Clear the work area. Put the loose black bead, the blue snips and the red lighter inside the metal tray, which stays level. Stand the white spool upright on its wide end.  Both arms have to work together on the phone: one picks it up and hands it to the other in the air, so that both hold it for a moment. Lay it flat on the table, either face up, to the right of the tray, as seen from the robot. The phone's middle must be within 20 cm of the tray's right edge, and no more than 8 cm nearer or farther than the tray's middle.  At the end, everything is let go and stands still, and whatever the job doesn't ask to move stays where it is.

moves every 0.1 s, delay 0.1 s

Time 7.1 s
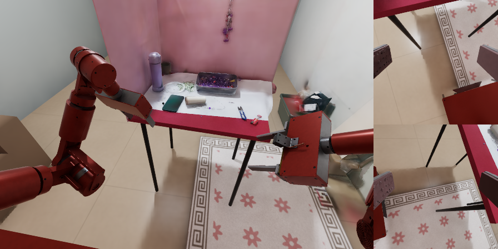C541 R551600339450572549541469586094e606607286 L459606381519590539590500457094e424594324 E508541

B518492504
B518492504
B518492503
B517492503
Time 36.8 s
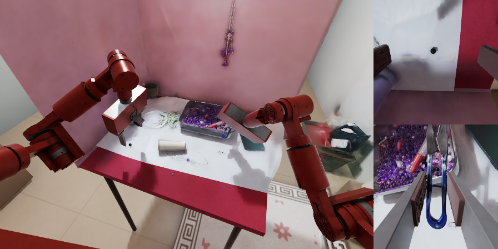C541 R543624388488574566579547461022e581603289 L448620371488598516459510409096e410580330 E508541

R492502551507510515490
R494513532504506509490
R497522517502502503490
R498521509
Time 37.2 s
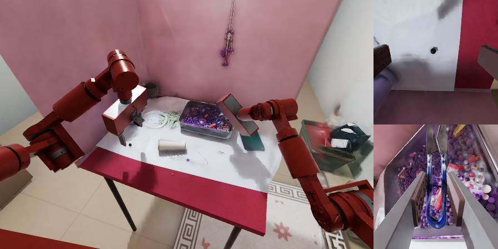C541 R540627406485566574565563458022e578599291 L448620371488598516459510409096e410580330 E508541

R499517505
R499508502500500500522
R499502500500500500522
R500500500500500500514
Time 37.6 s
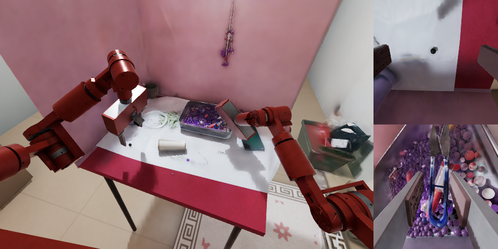C541 R540633408485566574565563457035e578599291 L448620371488598516459510409096e410580330 E508541

hold
hold
hold
hold
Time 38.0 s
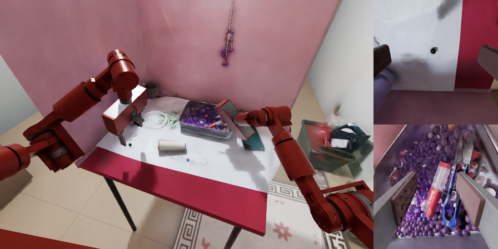C541 R540633408485566574565563457043e578599291 L448620371488598516459510409096e410580330 E508541

hold
hold
hold
R501490495 L495506506499502501460
R502479491 L489513512497504503460
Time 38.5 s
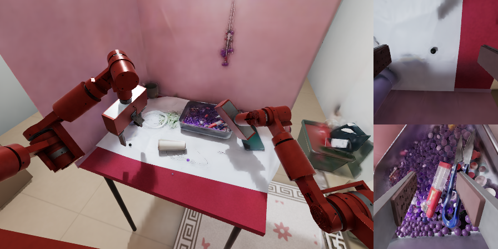C541 R540633408485566574565563457043e578599291 L448620371488598516459510409096e410580330 E508541

R503473489503499503500 L485519514496505504460
R503471489506498505500 L484523515496505504461
R504484492507498506500 L489523510498502502473
R503494496509498508500 L495521504499500500489e501514495
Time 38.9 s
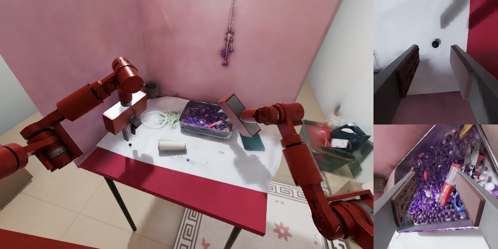C541 R540622404481561577563567462043e580603288 L442628377484598512452502412033e408580330 E508541

R503501498505499505500 L498511501e502511496
R501501499 L500503500
hold
hold
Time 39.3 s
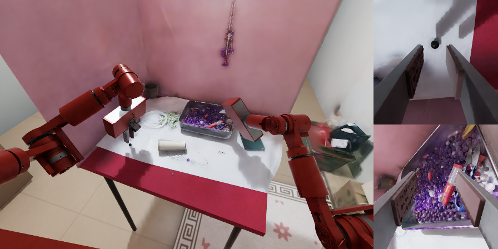C541 R541622403476554580559574468043e582610284 L440634378483598511452501412023e408584329 E508541

hold
L500509501
L499518502
L498519502
L497516502
L497512501
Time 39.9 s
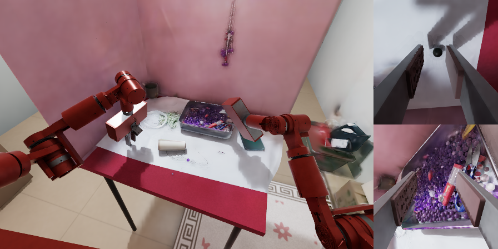C541 R541622403476554580559574468043e582610284 L441640379484598511452502412023e408586328 E508541

L498510500
L499505500500500501477
L500501500500500501477
L500500500500500500490
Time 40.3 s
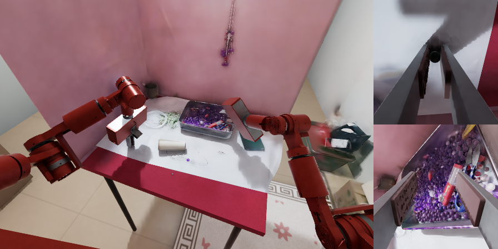C541 R541622403476554580559574468043e582610284 L440643379483598511452501412011e407588328 E508541

L500500500500500500490
L500500500500500500490
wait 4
L501486500
L503472499
L525467511504510496490
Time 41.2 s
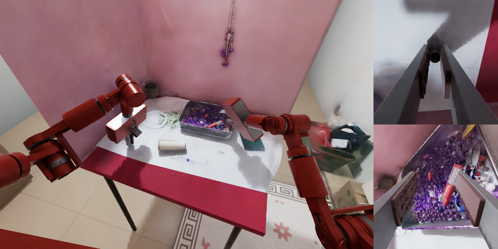C541 R541622403476554580559574468043e582610284 L440640379483598511452501412011e408586328 E508541

L545468522507520492490
L556477529510524490490
L561487532512526490490
L563491532514527492490e520502498
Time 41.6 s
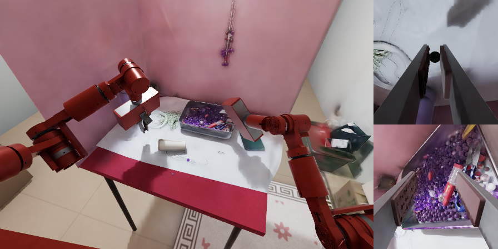C541 R541622403476554580559574468043e582610284 L455629387496597523433514427011e412580330 E508541

L562490532516526493490e521503497
L563491531517525494490
L562491531518525496490
L561495530519523497490
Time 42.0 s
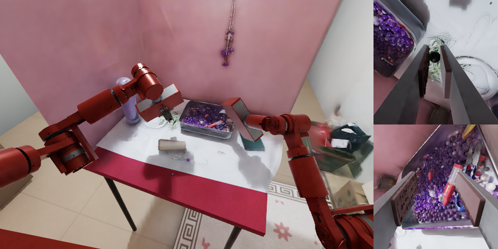C541 R541622403476554580559574468043e582610284 L486625402522588543412537470011e420580329 E508541

L558499529519521497490
L538513520512513499490
L518524511505505500490
L507524506
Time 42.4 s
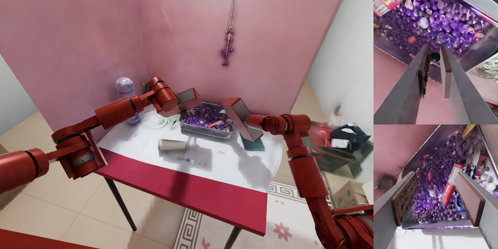C541 R541622403476554580559574468043e582610284 L505628413537576554410543501011e428581327 E508541

L503519503
L502509501500500500521
L501502500500500500521
L500500500500500500512
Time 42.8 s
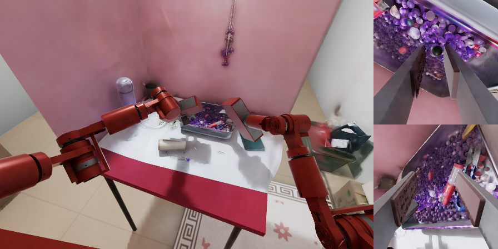C541 R541622403476554580559574468043e582610284 L507635414537576554410543502025e430583326 E508541

hold
hold
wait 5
L498487496
L495474492
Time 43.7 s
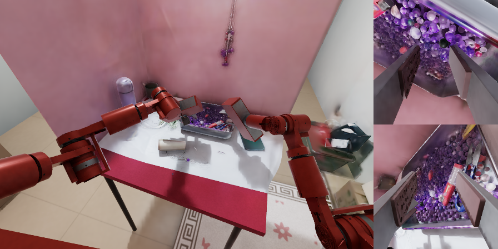C541 R541622403476554580559574468043e582610284 L507634413537576554410543502031e430582326 E508541

L493454491499498499500
L492440490497496498500
L490451482491487495537
L486470474484478492537e508488500
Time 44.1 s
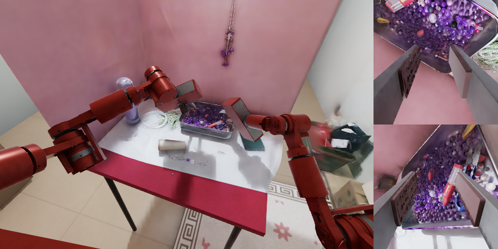C541 R541622403476554580559574468043e582610284 L504615409536577553411545494039e427578328 E508541

L486494472483475492522e510501497
L487511473483474492500
L487517473483473493500
L487515474484472494500
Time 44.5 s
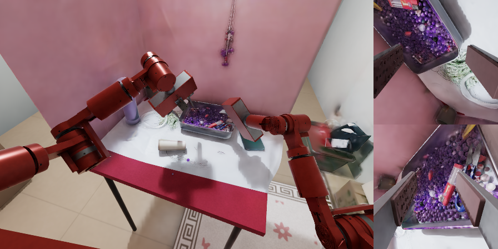C541 R541622403476554580559574468043e582610284 L497614397527586544428548450068e430577327 E508541

L488511474486472495500
L487509473486471496500
L487506473487471497500e506499498
L487504473488471498500e504497500
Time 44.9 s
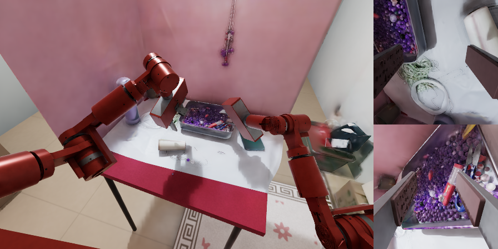C541 R541622403476554580559574468043e582610284 L492619386516593533461537415068e434580325 E508541

L487506475489471499500
L488509476490472499500
L493518486494483499500
L498526495497493500500e492510500
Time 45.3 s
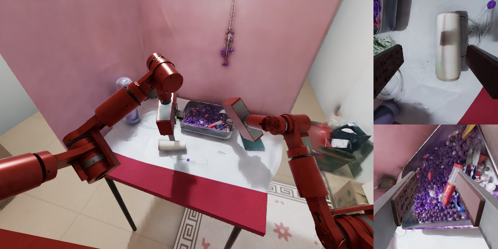C541 R543623406475554580559574468043e585611288 L489623380507597524498524403068e439582327 E508541

L499517499e492504502
L498504500
hold
hold
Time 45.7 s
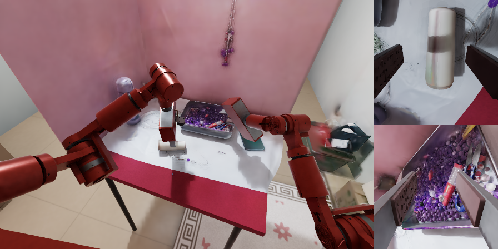C541 R543623406475554580559574468043e585611288 L489629378505598522504521402068e437585327 E508541

L499513501501501500500
L498526502501502500500
L499528502
L500523502e490505501
L500517501e490501503
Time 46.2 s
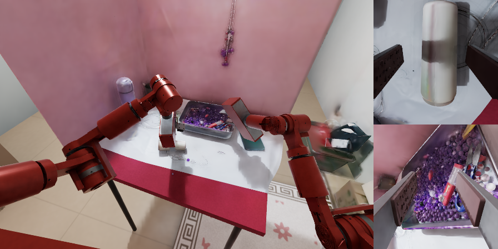C541 R543623406475554580559574468043e585611288 L489638379506597523502522403068e435590326 E508541

L499513501
L500506500500500500460
L500501500500500500460
L500499500500500500460
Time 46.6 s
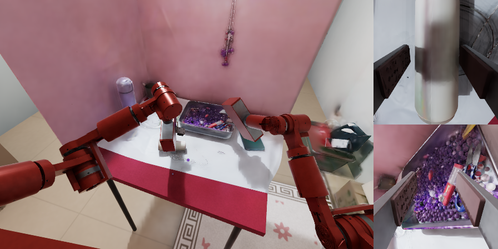C541 R543623406475554580559574468043e585611288 L489642379506597522502522403053e433591326 E508541

L500500500499500500460
L500500500500500500460
L500499500500500500460
hold
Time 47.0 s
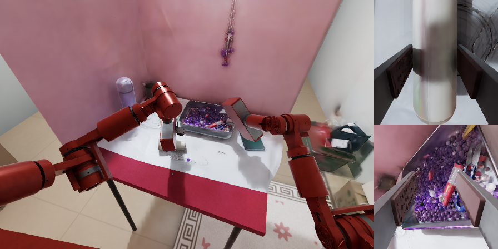C541 R543623406475554580559574468043e585611288 L489643379506597522502522403042e433590326 E508541

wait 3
L500487499
L500474499
L514472504506497489490
L529475508511493478490
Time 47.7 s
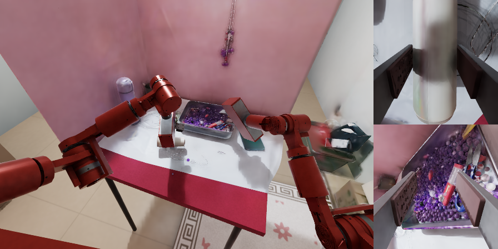C541 R543623406475554580559574468043e585611288 L488638379505597522503522402042e433588327 E508541

L533487510512492473490e474532492
L536495512512492471490e474538486
L533499505511493471490
L532498498510493470490
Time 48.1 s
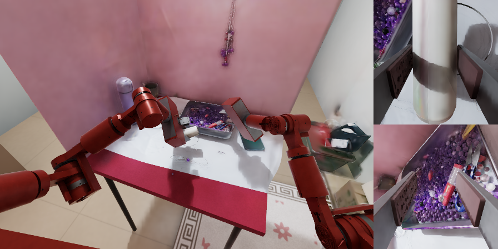C541 R541621403476554580559574468043e582610284 L502629380541581542527534410042e421602318 E508541

L528497487509494470490
L525496478509495470490
L520495468508496470490
L517494461507497471490
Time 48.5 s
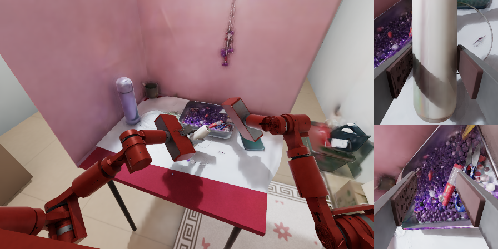C541 R541621403476554580559574468043e582610284 L514626374567548556549528418042e416624298 E508541

L513493457505498474490e492533430
L510493455505499477490e493524433
L508493458505500479490
L507496461504500480490
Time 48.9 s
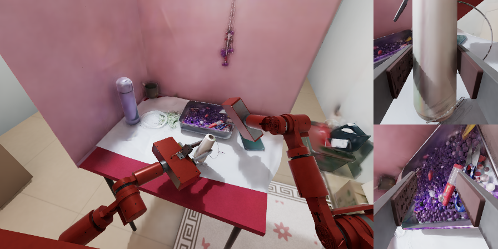C541 R541621403476554580559574468043e582610284 L519623357578515561559515421042e413638269 E508541

L506497465503500482490
L506499466503501484490
L505503475503501488490
L503508483501501491490
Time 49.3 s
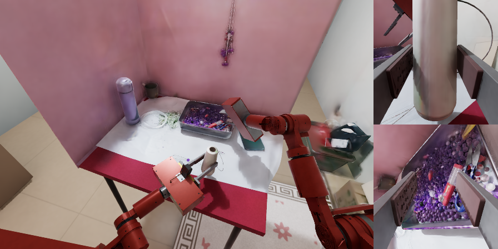C541 R541621403476554580559574468043e582610284 L522621344579493561561504421042e415640249 E508541

L501511492500500495490
L500514498
L500512500
L500509500
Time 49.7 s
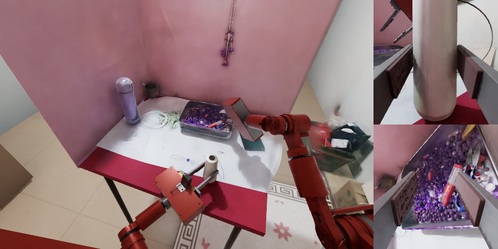C541 R541621403476554580559574468043e582610284 L522626340579486560561500421042e416640243 E508541

L500504500
hold
hold
hold
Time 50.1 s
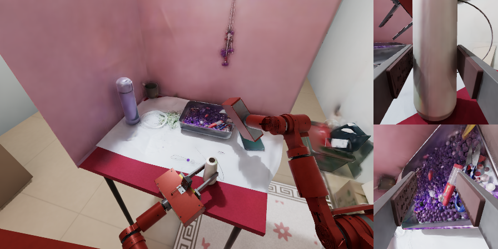C541 R541621403476554580559574468043e582610284 L523629339579487560561500420042e416640243 E508541

hold
hold
hold
hold
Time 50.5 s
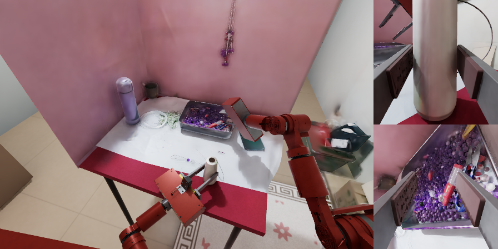C541 R541621403476554580559574468043e582610284 L523628339579487560561500420042e416640243 E508541

hold
hold
L500499500500500500537
L500499500500500500537
L500500500500500501529
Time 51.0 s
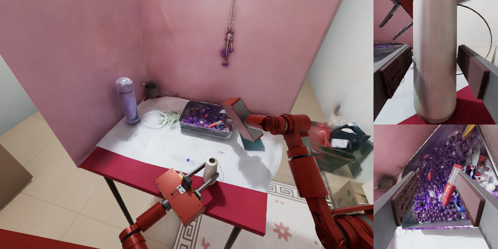C541 R541621403476554580559574468043e582610284 L523628339579487560561500421049e416640243 E508541

L500500500500500500509
hold
hold
hold
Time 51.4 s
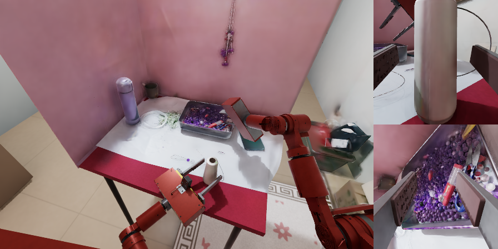C541 R541621403476554580559574468043e582610284 L522628340579486560561500421078e416640243 E508541

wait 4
L490495492
L480491485
L465488485499501502500
L454486488498501503500
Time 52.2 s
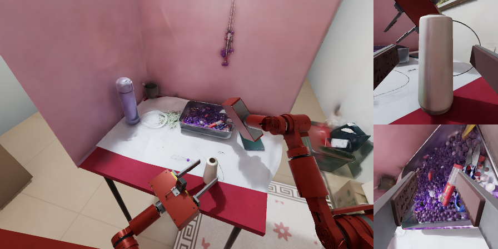C541 R541621403476554580559574468043e582610284 L516625336579486560561500421078e410640241 E508541

L463494520497502505500
L475502552495503508500
L495499557492504510500
L512497549490505511500
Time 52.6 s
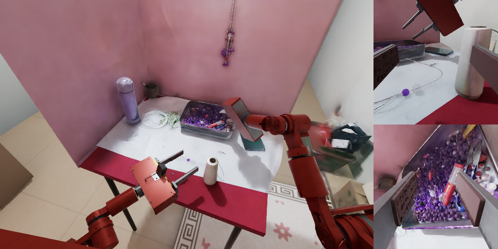C541 R543623406475554580559574468043e585611288 L506625351581498558558499419078e396640259 E508541

L517496535492504509500
L514498525493503507500
L508499512496502503500e497487531
L502498504e496494512
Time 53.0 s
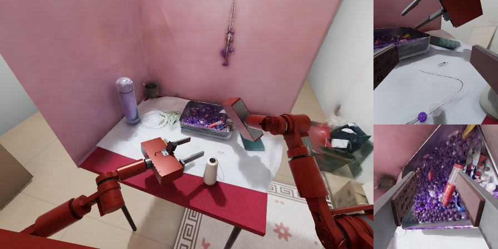C541 R541621403476554581559574468043e582610284 L510623360584514552553495416078e392633282 E508541

hold
hold
hold
hold
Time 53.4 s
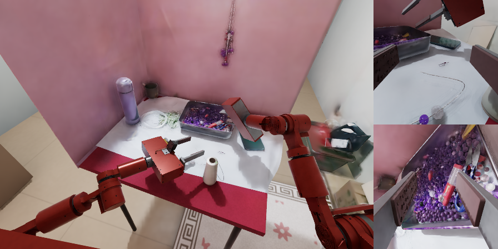C541 R541621403476554581559574468043e582610284 L510623361584514552553495416078e391632285 E508541

hold
hold
hold
hold
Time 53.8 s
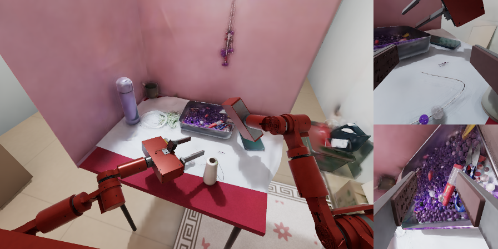C541 R541621403476554581559574468043e582610284 L510623361584514552553495416078e391632285 E508541

hold
hold
hold
hold
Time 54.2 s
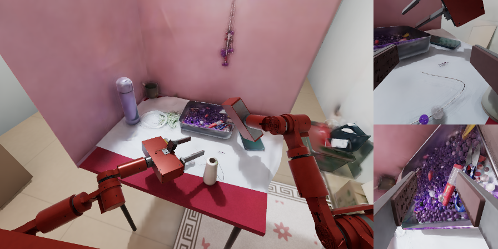C541 R541621403476554581559574468043e582610284 L510623361584514552553495416078e391632285 E508541

hold
hold
hold
hold
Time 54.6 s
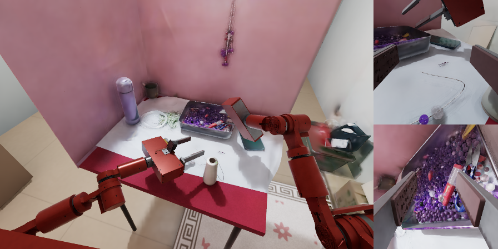C541 R541621403476554581559574468043e582610284 L510623361584514552553495416078e391632285 E508541

done
